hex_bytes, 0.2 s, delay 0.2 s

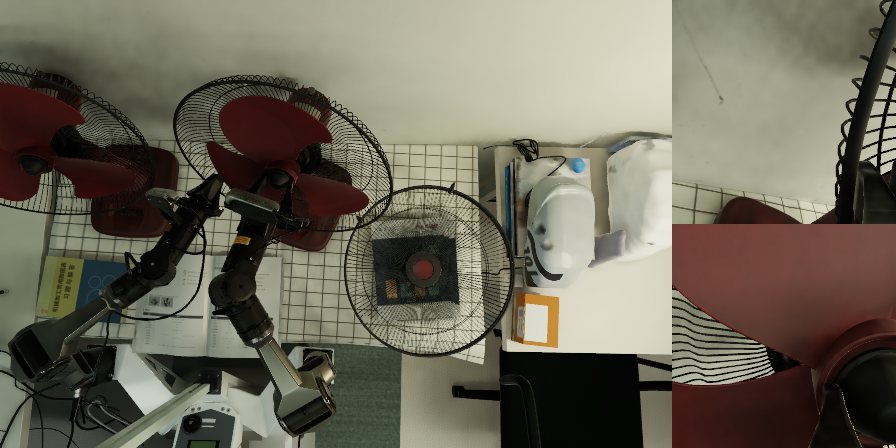R -113 774 196, 27 35 89, 95 7 -31, 43. L -263 885 231, 43 22 88, 77 -59 -23, 9. Camera 1213, 0 99 15, 100 0 0

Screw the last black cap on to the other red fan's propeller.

7FE7FC80180A7F6A789CC7FC7FB800800800800E18
